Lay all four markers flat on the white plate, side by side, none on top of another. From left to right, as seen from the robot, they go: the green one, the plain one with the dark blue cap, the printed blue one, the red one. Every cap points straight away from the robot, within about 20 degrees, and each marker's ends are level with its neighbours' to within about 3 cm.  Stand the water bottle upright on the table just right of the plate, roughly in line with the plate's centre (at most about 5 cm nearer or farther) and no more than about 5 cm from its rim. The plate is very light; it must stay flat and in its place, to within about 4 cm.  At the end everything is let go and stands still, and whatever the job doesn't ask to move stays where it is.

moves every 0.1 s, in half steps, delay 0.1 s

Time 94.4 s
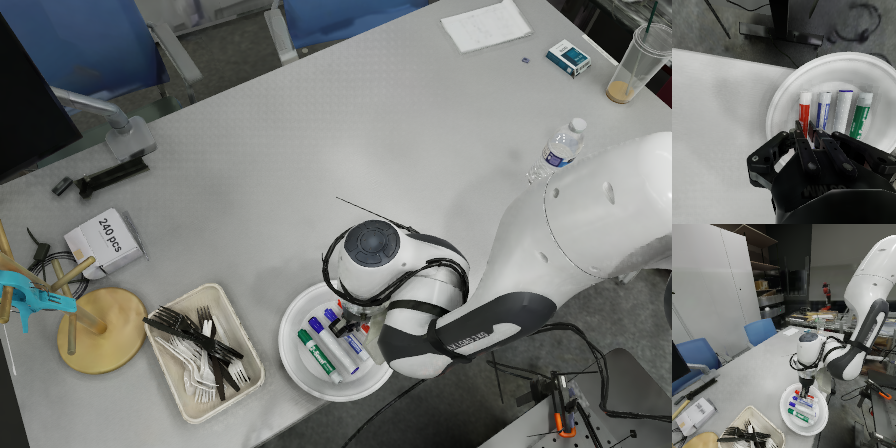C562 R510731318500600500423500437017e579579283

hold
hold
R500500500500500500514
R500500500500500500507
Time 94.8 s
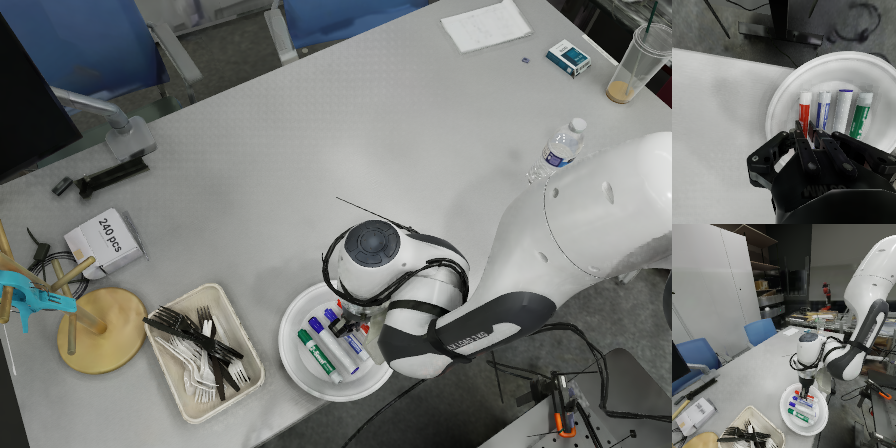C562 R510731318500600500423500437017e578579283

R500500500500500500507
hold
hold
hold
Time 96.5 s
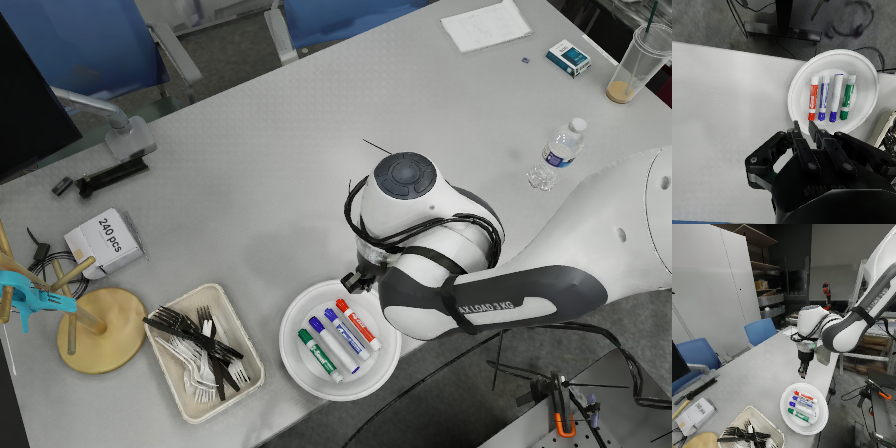C562 R517704330497600502421498439023e588566268

R612434532496494491500
R609438535497494493500
R599446533495494494500
R574458516495494494500
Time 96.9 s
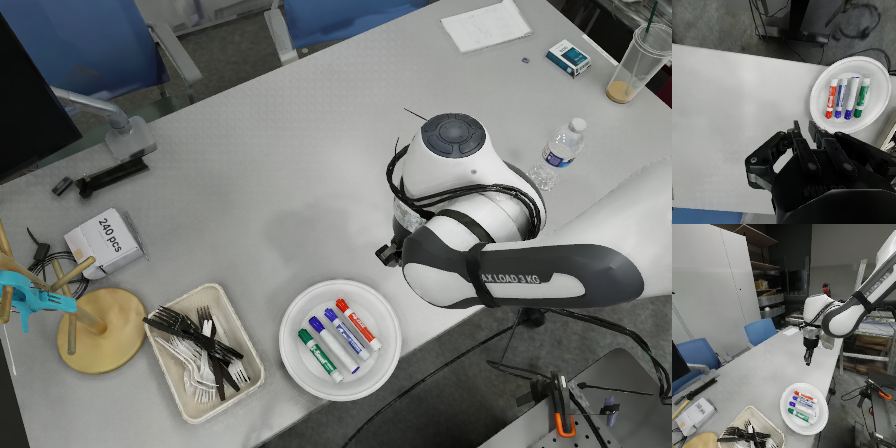C562 R531696339498600502421500439023e591563261

R568462519495494494537
R567462522494494496537
R575458529494494496534
R566464522492494497525
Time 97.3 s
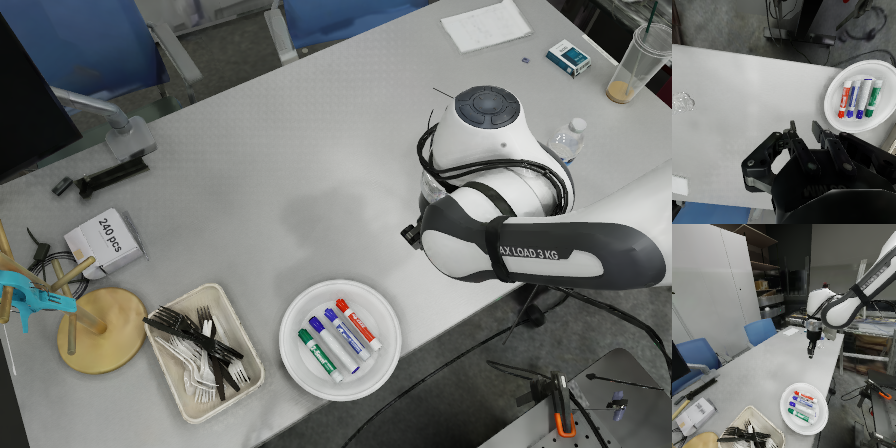C562 R541692346499600503421501439044e592562258

R569464525492494497516
R570466527493494499507
R577466533493494499500
R564470523493494499500
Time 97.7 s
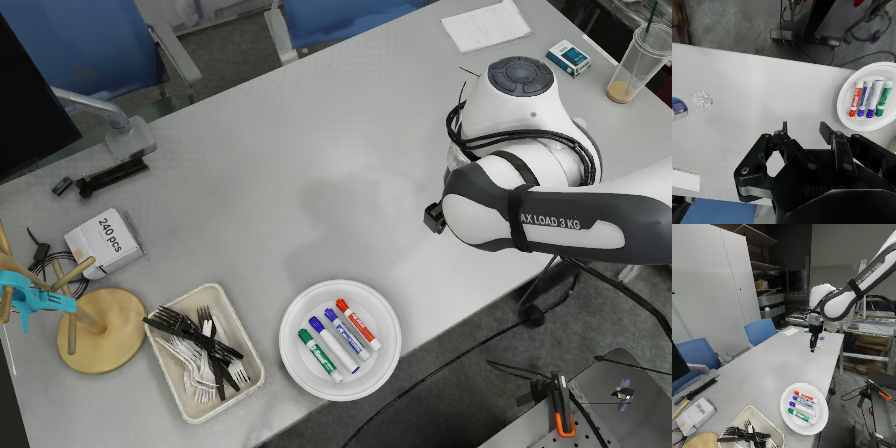C562 R550688353500600503421502438060e594561258

R565472525493494499500
R564472528491494500500
R571472535492494502500
R559478528492494502500
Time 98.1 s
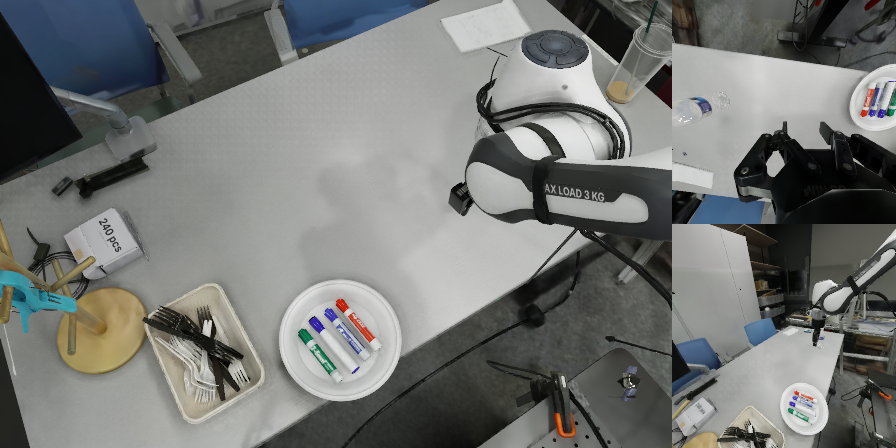C562 R560684359501600504421503439060e596562258

R561482531492494502500
R561484536490494502500
R568484541490492502500
R558486535492492502500
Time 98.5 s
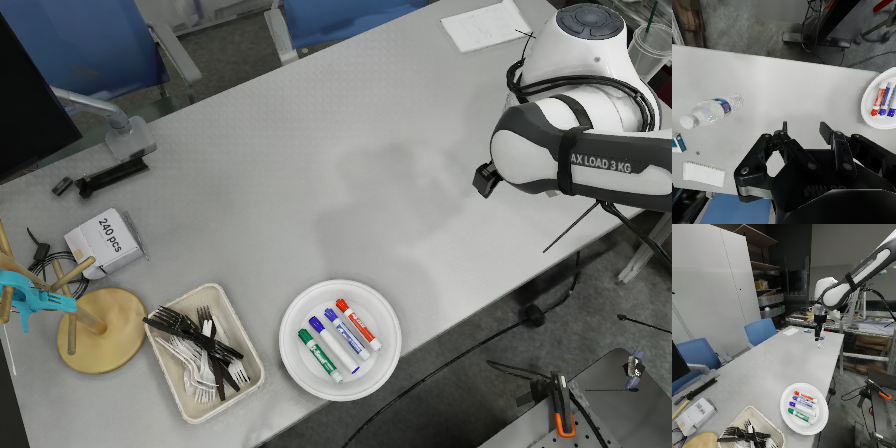C562 R570681366501600503421503439060e599563260

R560488538493492503500
R562488539493492503500
R568486546492492502500
R557488537492492502500
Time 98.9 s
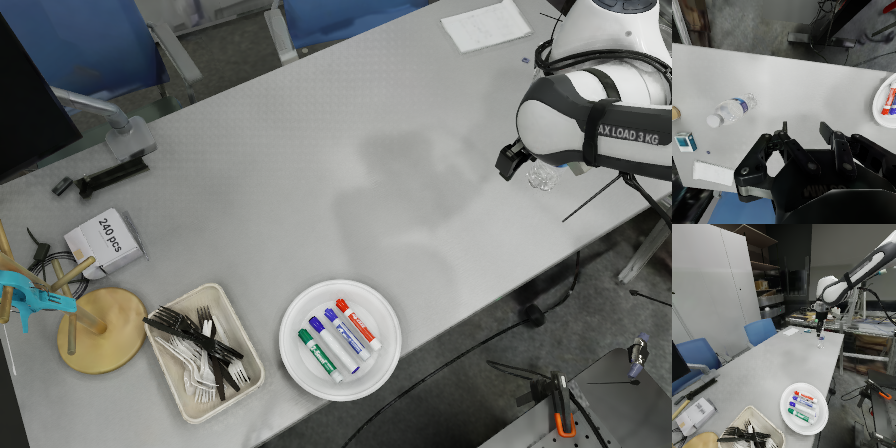C562 R580679373501600503421503439060e603565264

R559488541492492502500
R560490543493492503500
R567488548493492503500
R555490538493492503500
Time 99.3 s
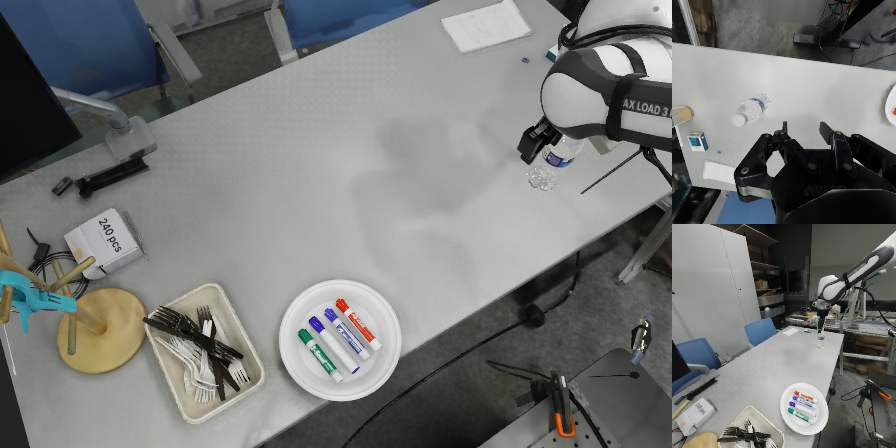C562 R589677380502600503420504440060e608568268

R559492541491492504500e524528537
R560492545491492504500
R563490550493490503500
R549490543493490503500
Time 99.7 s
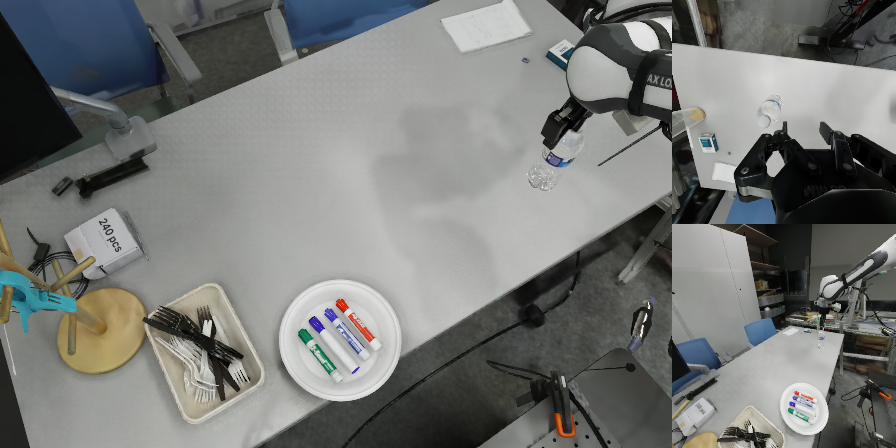C562 R600676387502600503420503440060e611571272

R543496540493490503500
R533498533493492503500
R530500530493492503500
R525500526495490504500
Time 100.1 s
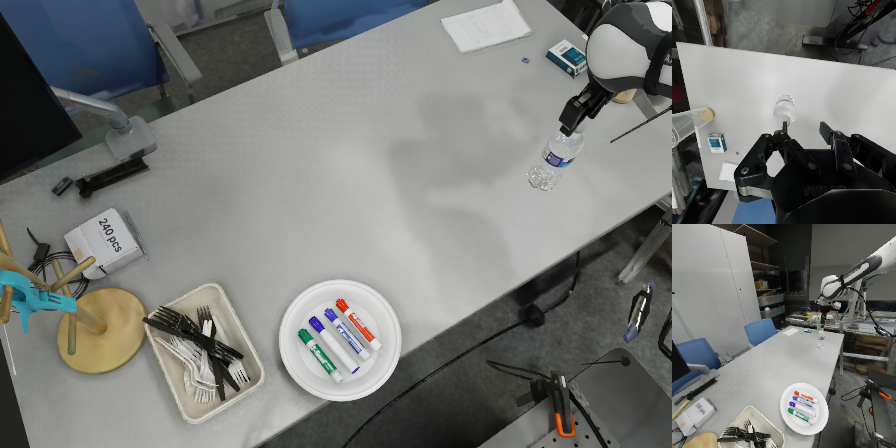C562 R607676393502600502420503440060e614575277

R521498521495490504500
R516498515495490503500
R512496512495492503500
R509494509495492503500
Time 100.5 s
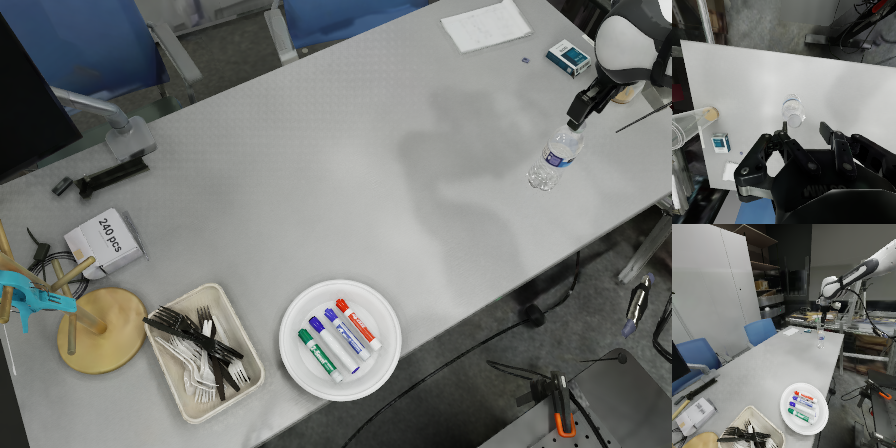C562 R611677397501600503420503440060e616578279

R509494509495490503500
R510494508493490503500
R509494505493490503500
R503494503495492503500
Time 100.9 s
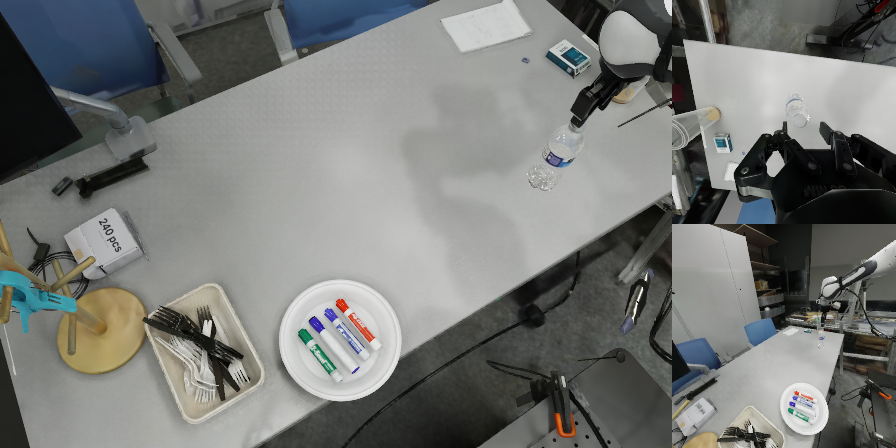C562 R613677398501600502420502440060e617579280

R500494500495492503500
R497494497495492503500
R496494495495490503500
R496494495495490503500
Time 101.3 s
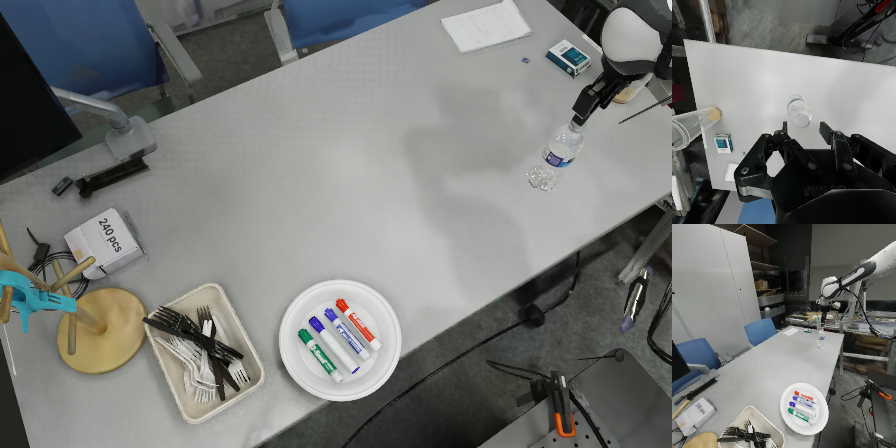C562 R613677399501600502421502439060e617580281

R497494497496492502500
R495496498
R495498498
R495500498
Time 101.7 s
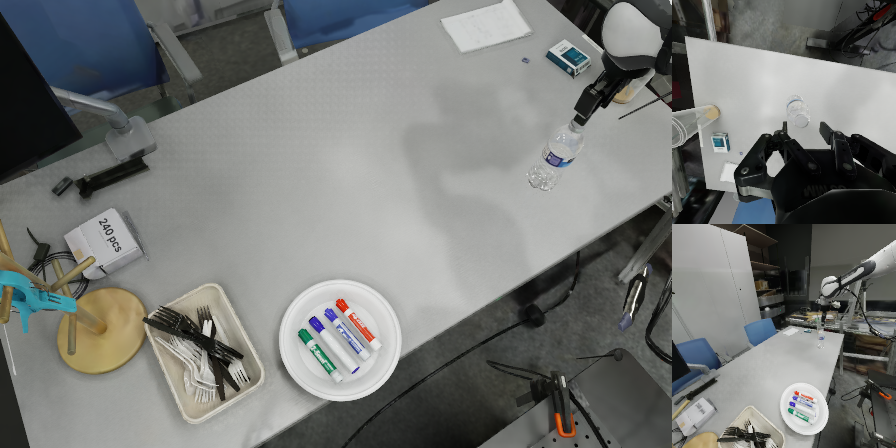C562 R613676398501600500423501436060e617580282

hold
hold
hold
hold
R496518502
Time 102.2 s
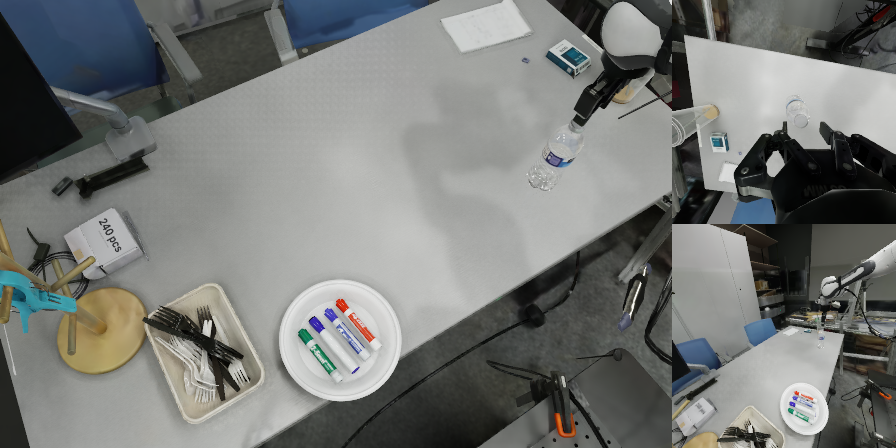C562 R613676398501600500423500436060e617581282

R496532502
R495544504
R496546506
R498542510
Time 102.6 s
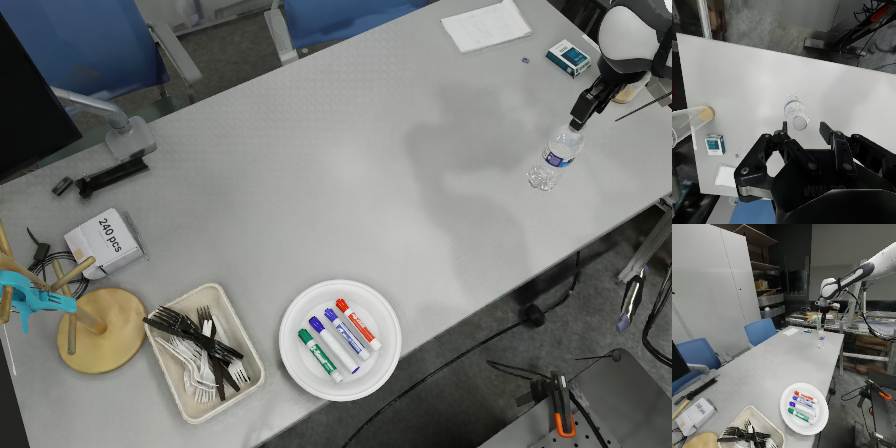C562 R612681398499600498423498436060e617582283

R503534512
R505528511505502496500
R507524510506502495500
R506522513506502495500
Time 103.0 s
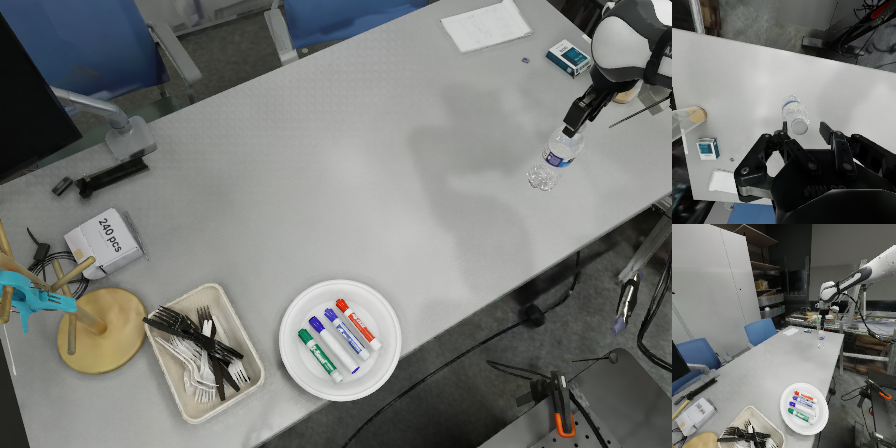C562 R611685398498600497423496436060e618584284

R506524513506502495500
R507520510506502493500
R509514509506502493500
R509510509506502493500
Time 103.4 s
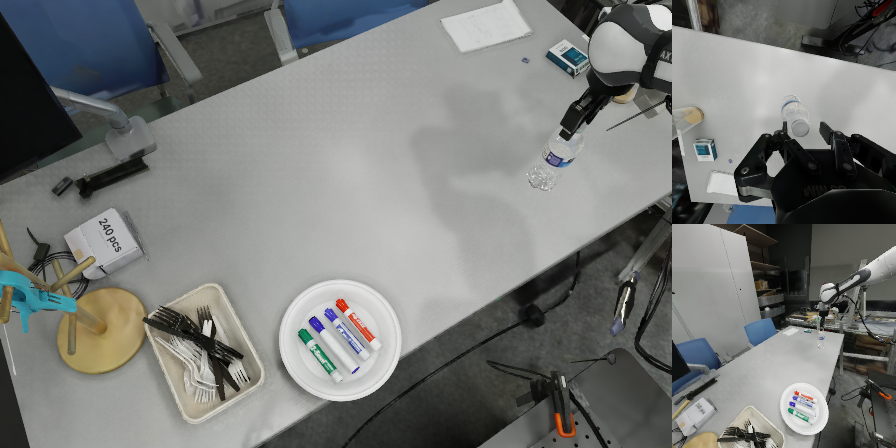C562 R611687398497600497423496436060e618585285

R510506511507502492500
R511504510507502492500
R511504510507502492500
R507506506504502494500
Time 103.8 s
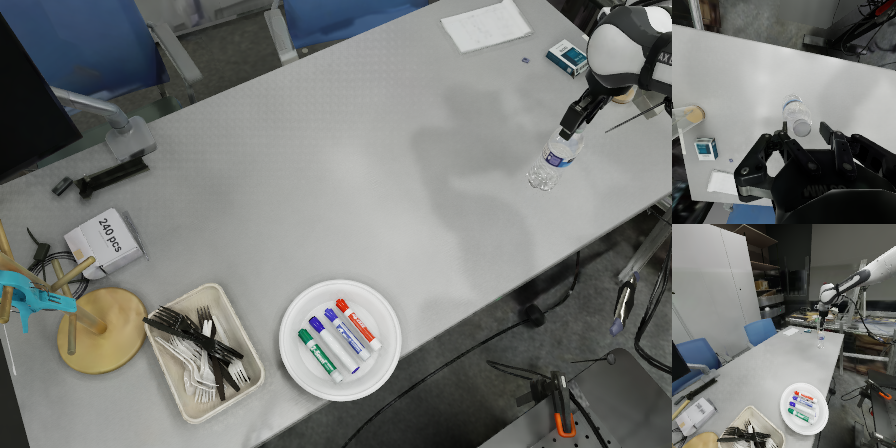C562 R611687399498600499424498436060e618585285

R504504500
hold
hold
hold
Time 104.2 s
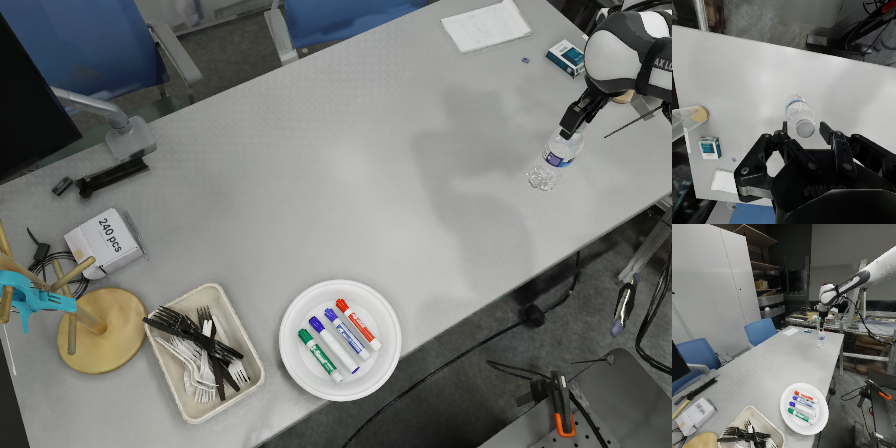C562 R612688400500600499423500436060e618585285

hold
hold
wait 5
R501498497500500500460
R501498497500500500460
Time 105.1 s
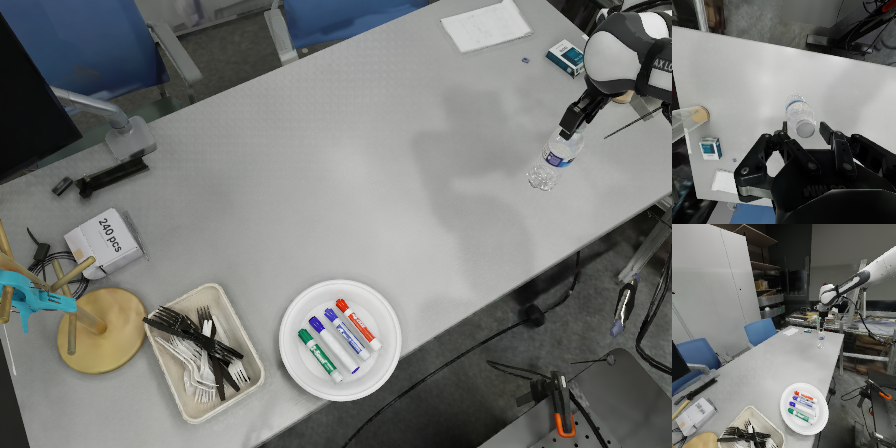C562 R612688400500600500423500436058e618585285

R501498497500500500460
R501500497500500500460
R499500498500500500462
R499500498500500500470
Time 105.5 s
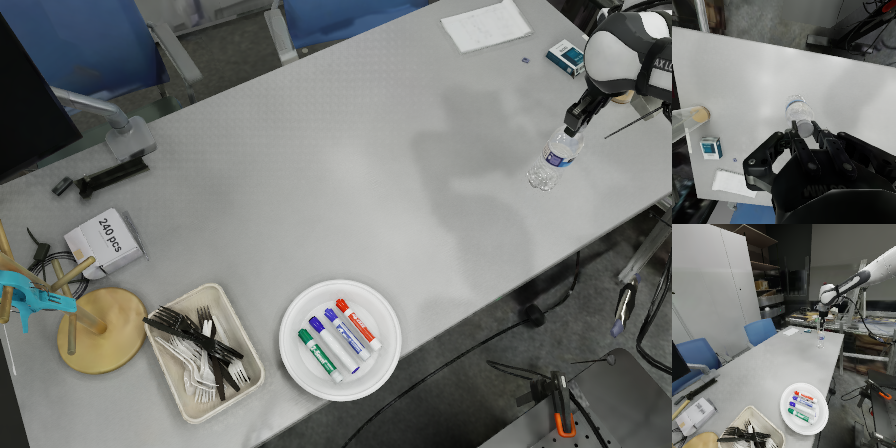C562 R612688399501600500423500436030e618585285

R499500498501500502471
R500500500501500502471
hold
hold
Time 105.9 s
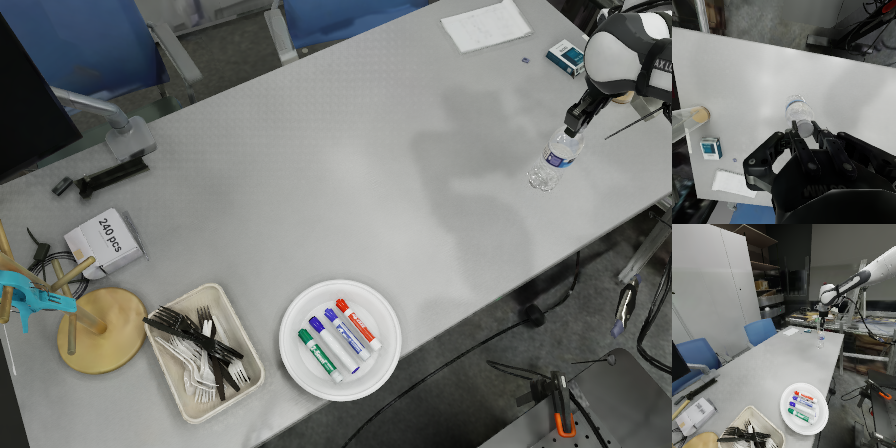C562 R612688399501600500423500436030e618584285

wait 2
R482486491
R468472479
R447470461
R429472447
R421478433
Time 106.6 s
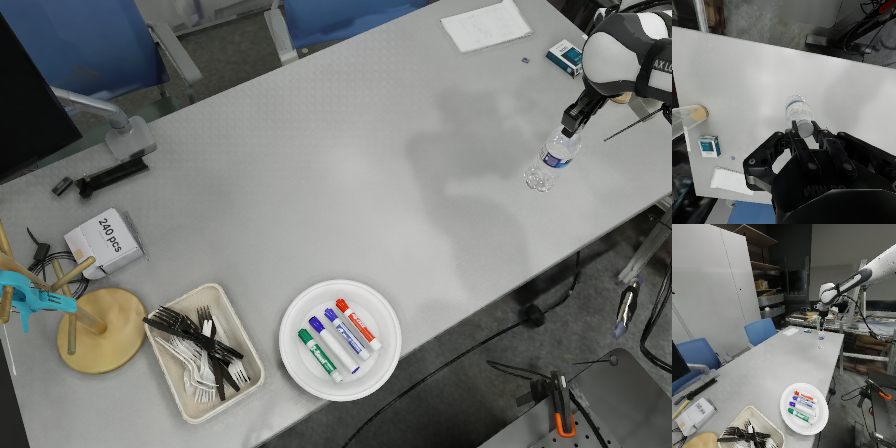C562 R607686396500600500423500436030e616581282

R435486442
R436490439
R436490439
R430492435
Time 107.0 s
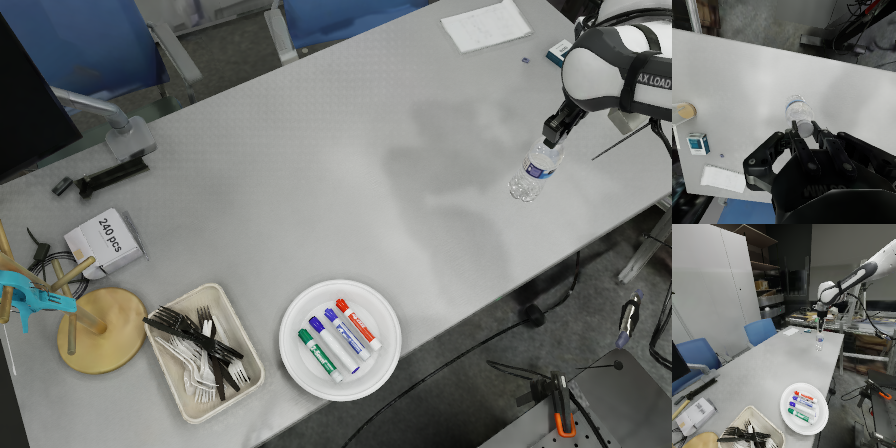C562 R597684388500600500424500436030e612575277

R440490446
R438488443
R434488443
R427488437
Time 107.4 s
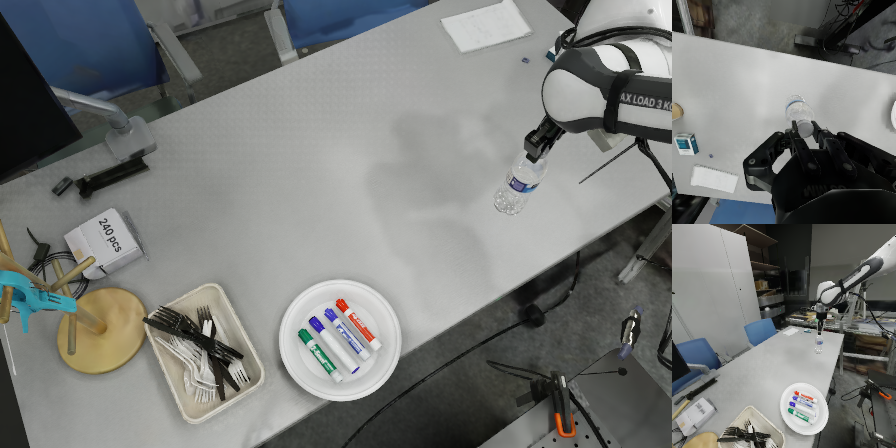C562 R587684380500600500424500436030e609571272

R438488447
R438488447
R435488446
R427488441
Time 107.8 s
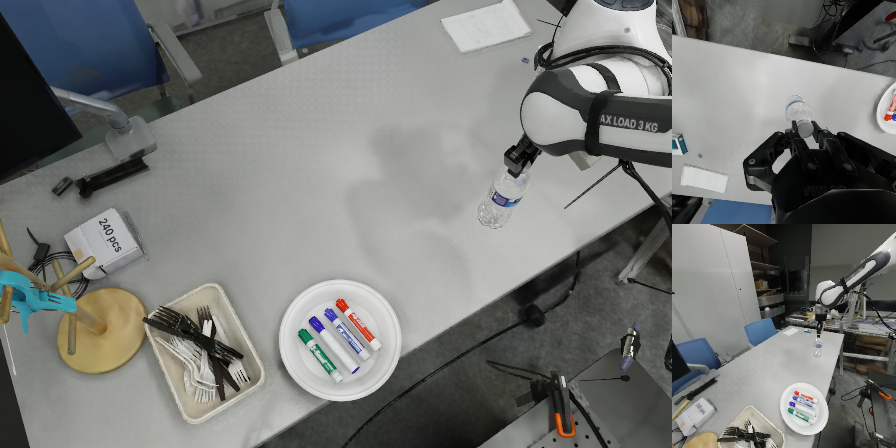C562 R578684372500600499423500436030e604567268

R437488450
R434486449
R432486448
R423488443
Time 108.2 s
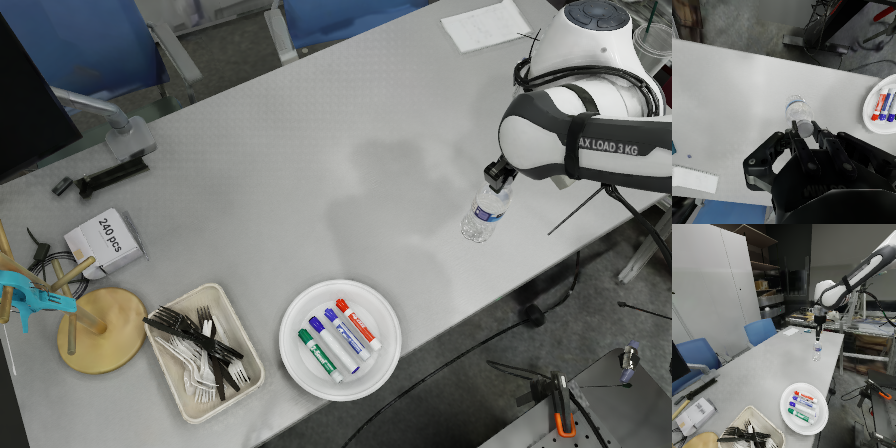C562 R568684364500600499423499436030e600564263

R434488453
R433486452
R431486451
R424486445
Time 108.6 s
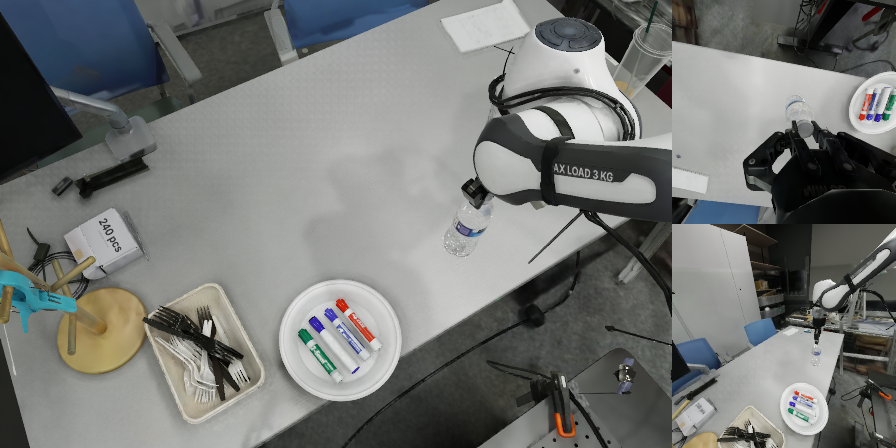C562 R559684357500600499423499436030e595562258

R434486453
R432486452
R429488451
R420488447
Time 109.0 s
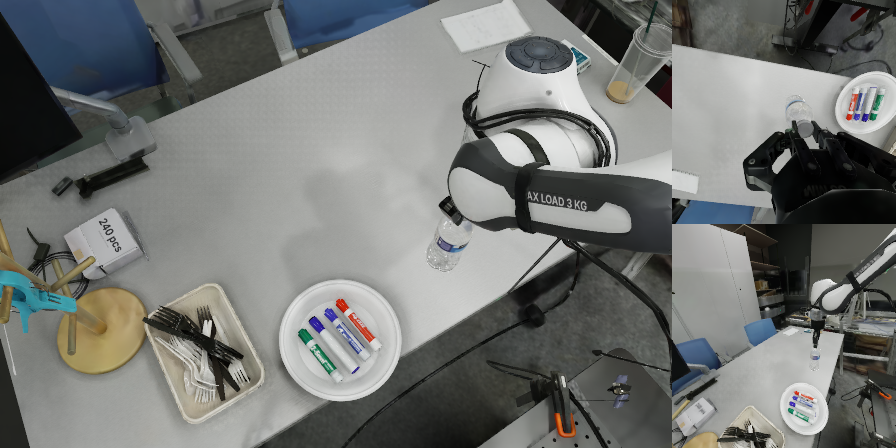C562 R549684349500600499423499436030e591560254

R431488455
R433488456
R438490461
R441492463
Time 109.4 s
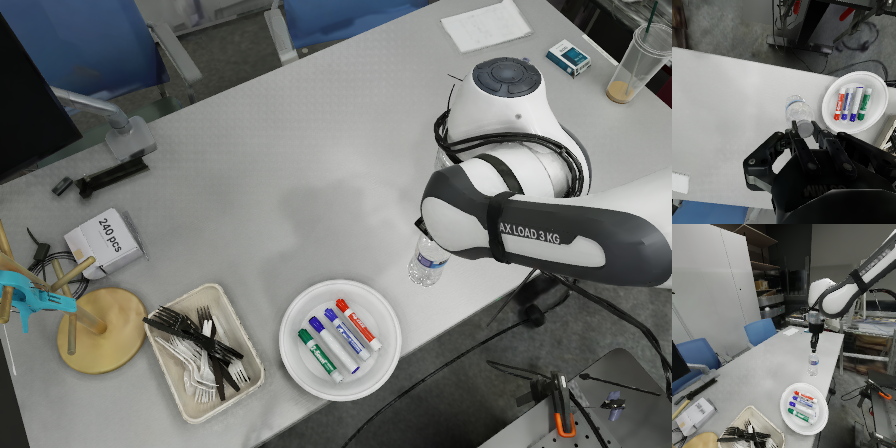C562 R540685342500600499423500436030e587559250

R445492466
R450490473
R457490478
R465488487
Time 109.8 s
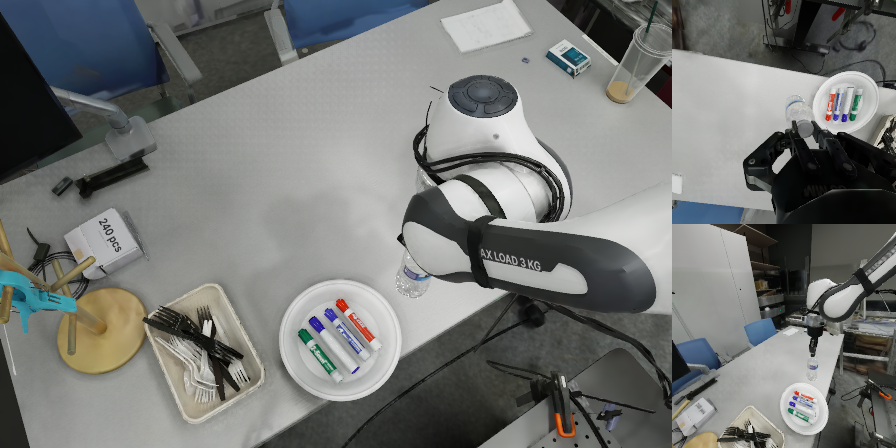C562 R535685337501600499423500436030e585559248

R475494494
R479500499
R482504499
R481508502
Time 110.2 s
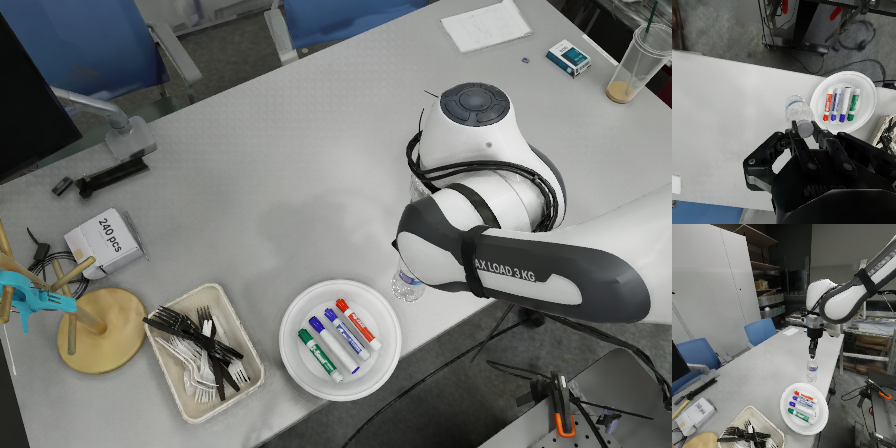C562 R534686335501600500423500436030e585558248

R482512504
R480510505
R478506506
R477502508
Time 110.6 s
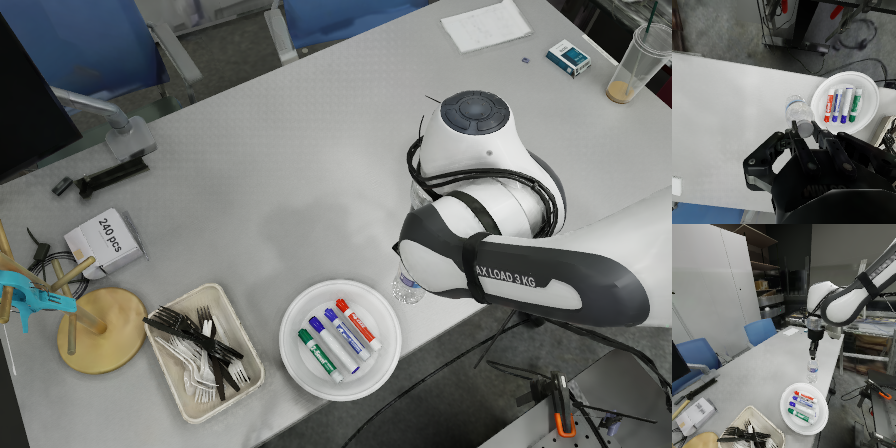C562 R534688335501600500422501437030e585559248

R477498508
R478496510
R480496509
R484496508
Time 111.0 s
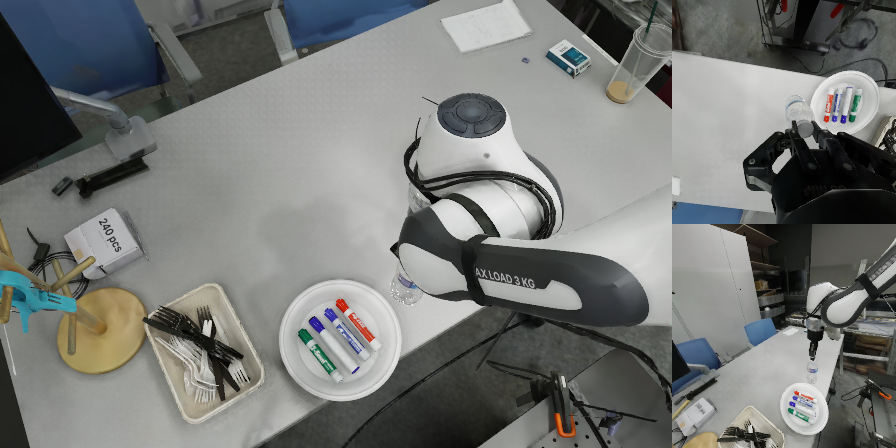C562 R533688335501600501423501436030e586559249

R490496507
R495498504
hold
hold
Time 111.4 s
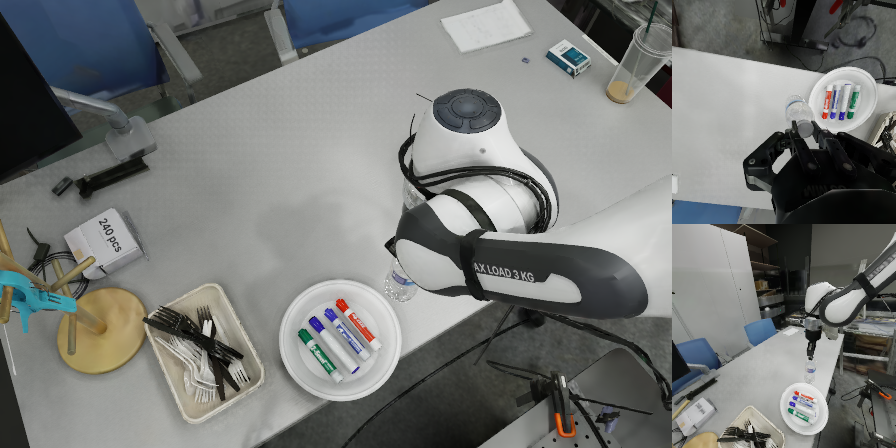C562 R531688336499600500423500436030e586559251

R505498496
R505498497
R505498497
R505498497
R505498497
R505498497
R505498497
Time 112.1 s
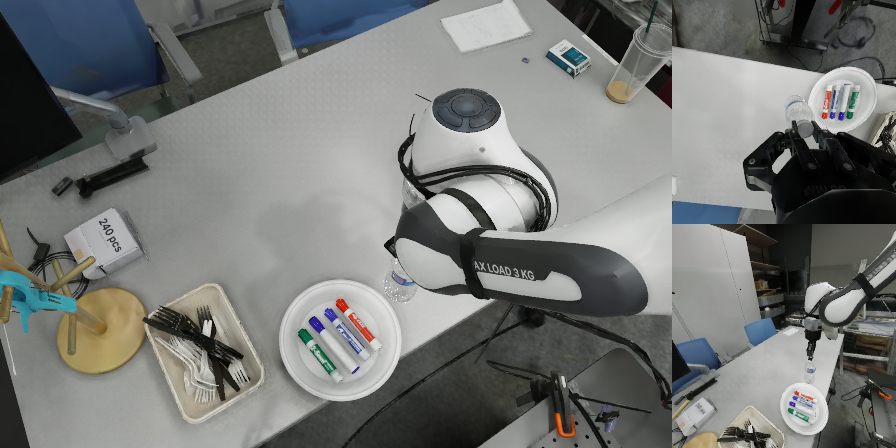C562 R531688336499600500423499436030e586559251

R504498498
R504496500
R504496500
R503496501
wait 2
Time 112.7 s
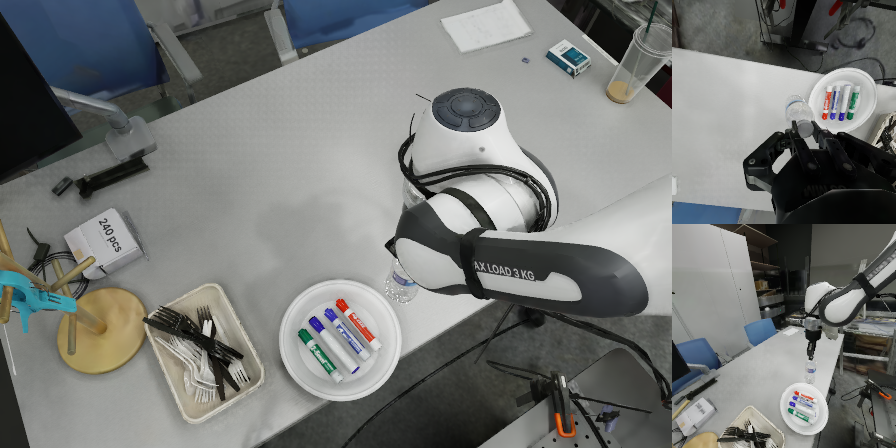C562 R531688336500600500423500436030e586559251

hold
hold
hold
hold
R499502498500500500531
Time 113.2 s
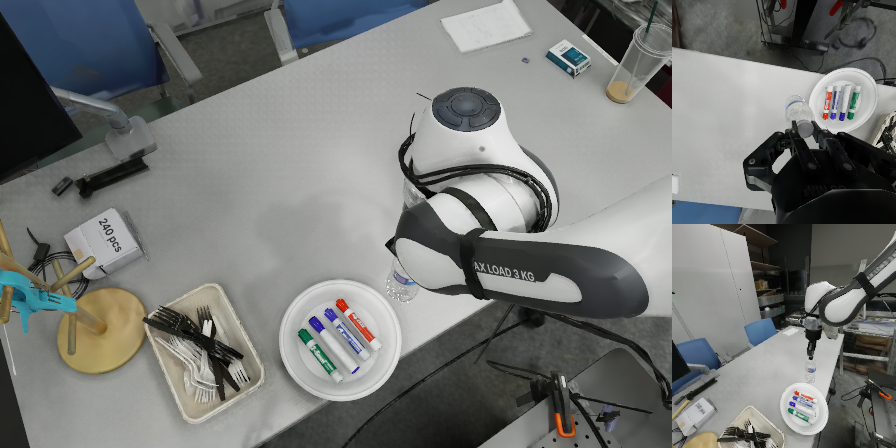C562 R531688336500600500423500436030e586559251

R499502498500500500531
R499502498500500500531
R499502498500500500523
R499502498500500500514
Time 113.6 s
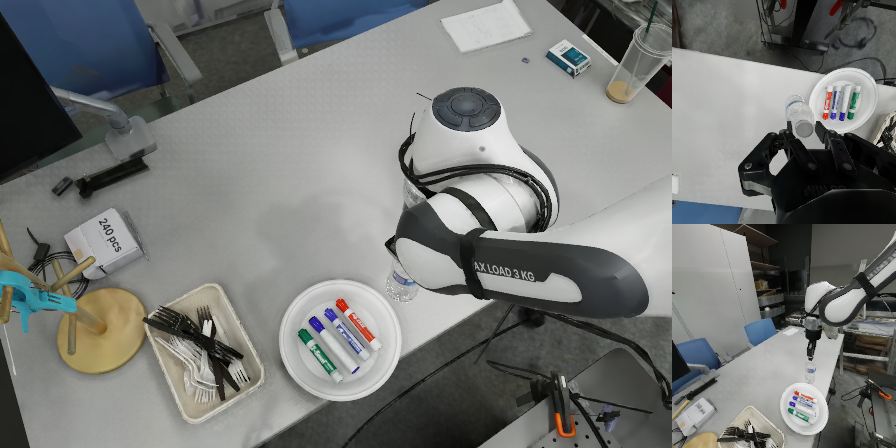C562 R531688336500600500423500436055e586559251

R499502498500500500505
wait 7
R500478500
R500456500
R500414500
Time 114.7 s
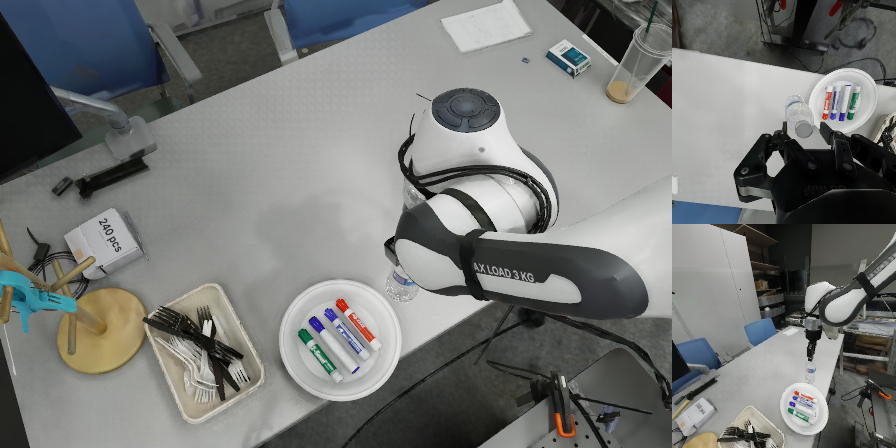C562 R531687336500600500422500437061e585559248

R501376502
R502354504502496499529
R502344504502494499529
R503386501502494499526
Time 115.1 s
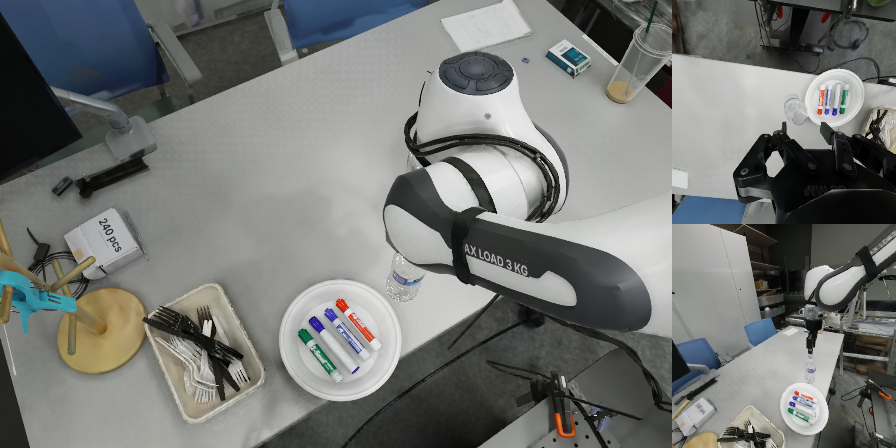C562 R531670336501600499421500438072e580557238

R503430501501494502517
R502468499500494504508
R500490500498494505500
R499494503496494506500
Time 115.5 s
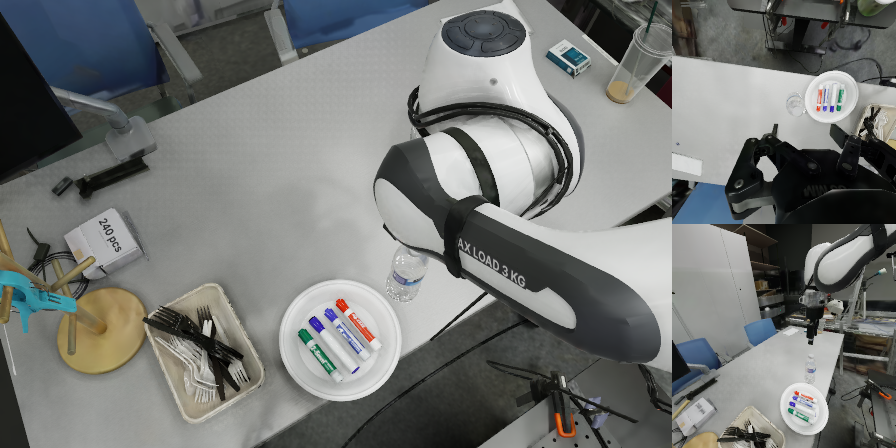C562 R531662336503600501421503438089e577557231

R498496501496494506500
R496496502498496505500
R494496501
R494498501
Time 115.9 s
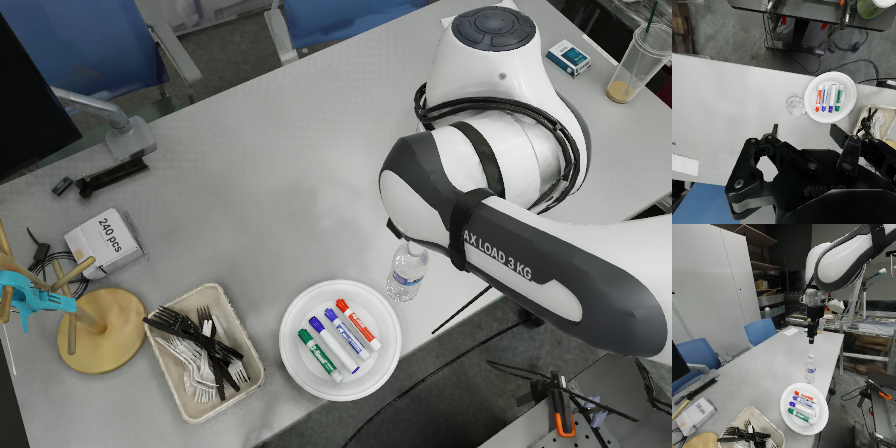C562 R532662336501600500422501437089e577557231

R496498500
hold
hold
hold
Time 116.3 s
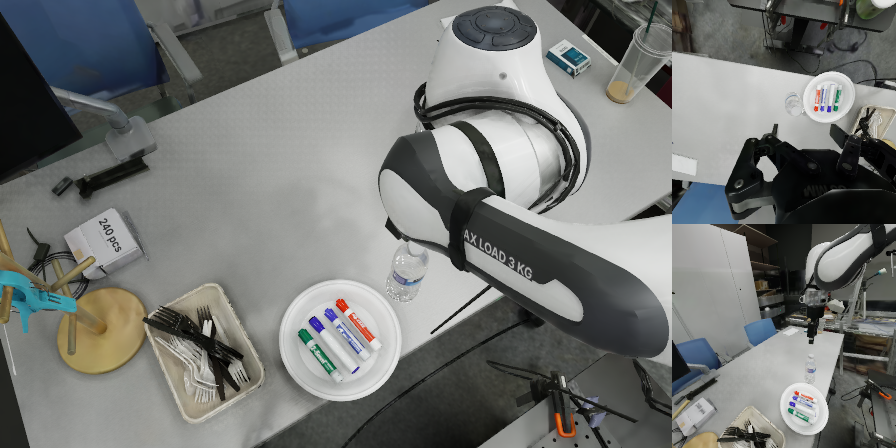C562 R531662335500600500423500436089e577557231

hold
hold
hold
hold
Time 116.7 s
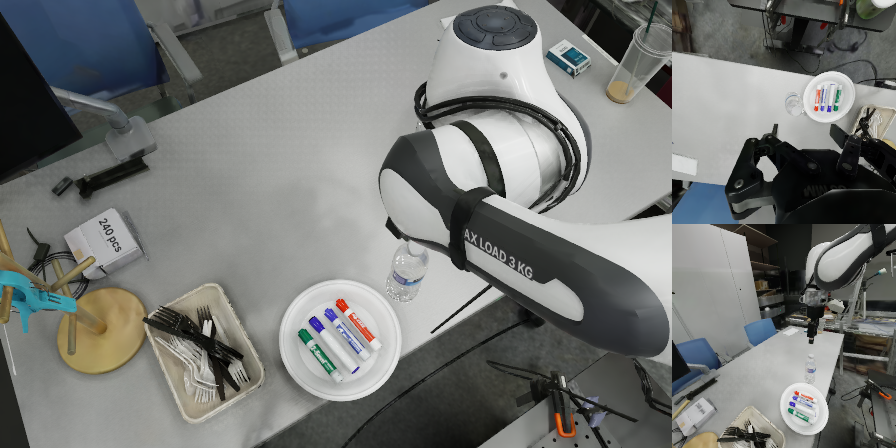C562 R531661336500600500423500436089e577557231

hold
hold
hold
hold
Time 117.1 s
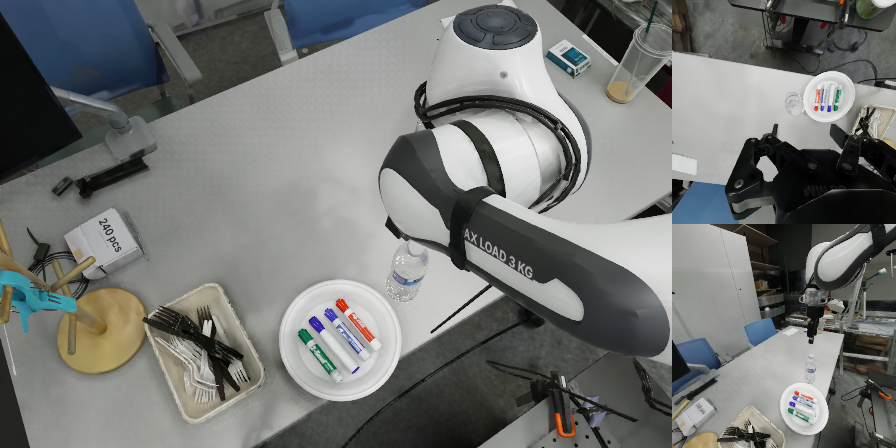C562 R531661336500600500423500436089e577557231

hold
hold
hold
